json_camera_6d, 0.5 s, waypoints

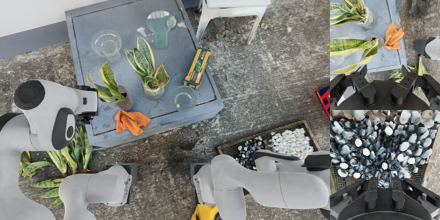R 646 407 1185, -1 26 96, 35 90 -24, 27. L -303 -16 707, 0 6 100, 2 100 -6, 85. Camera 1394, -2 -26 -97
{"right": {"position": [0.646, 0.407, 1.185], "rotation": [0.937, -0.336, 0.099, 0.350, 0.904, -0.244], "gripper": 0.027}, "left": {"position": [-0.303, -0.016, 0.707], "rotation": [1.000, -0.021, 0.006, 0.022, 0.998, -0.056], "gripper": 0.085}}

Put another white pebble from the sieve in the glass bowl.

{"right": {"position": [0.653, 0.407, 1.189], "rotation": [0.933, -0.353, 0.071, 0.360, 0.901, -0.245], "gripper": 0.026}, "left": {"position": [-0.303, -0.016, 0.707], "rotation": [1.000, -0.021, 0.006, 0.022, 0.998, -0.056], "gripper": 0.085}}
